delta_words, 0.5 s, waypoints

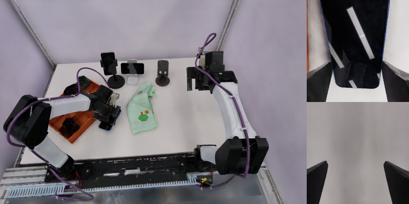R 209 605 519, -4 72 70, 100 0 6, 86. L -251 813 446, 11 95 29, 94 0 -35, 72. Camera 835, 0 82 58, 100 0 0

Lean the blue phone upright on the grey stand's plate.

R right 0 open 1 L right 82 up 171 away 75 tipaway 26 ccw 5 tipright 10 close 41
